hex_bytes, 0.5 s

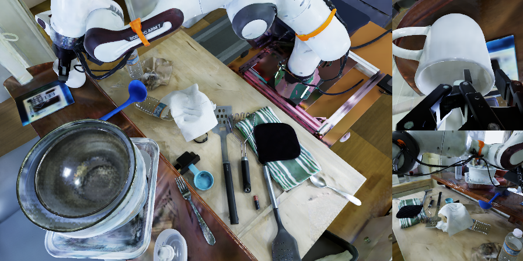R -452 674 549, -47 88 -7, 17 1 -99, 37. Camera 917, 0 89 45, 100 0 0

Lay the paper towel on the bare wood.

7927F34CA7ED8037D7961
